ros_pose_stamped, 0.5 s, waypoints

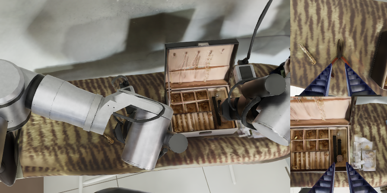R 434 -211 116, 39 9 -91, 23 -97 0, 27. L 361 56 63, 35 20 -91, 47 -88 -1, 32. Camera 139 -8 781, 41 6 -91, 15 -99 0
right_pose: {position: {x: 0.4335, y: -0.2107, z: 0.1161}, orientation: {x: -0.972, y: -0.113, z: -0.205, w: 0.022}}
right_gripper: {position: 0.0268}
left_pose: {position: {x: 0.3609, y: 0.0561, z: 0.0625}, orientation: {x: -0.950, y: -0.234, z: -0.200, w: 0.054}}
left_gripper: {position: 0.0322}

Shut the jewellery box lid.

right_pose: {position: {x: 0.5481, y: -0.1459, z: 0.2107}, orientation: {x: -0.952, y: -0.107, z: -0.284, w: 0.032}}
right_gripper: {position: 0.0260}
left_pose: {position: {x: 0.3608, y: 0.0553, z: 0.0623}, orientation: {x: -0.950, y: -0.234, z: -0.201, w: 0.053}}
left_gripper: {position: 0.0324}
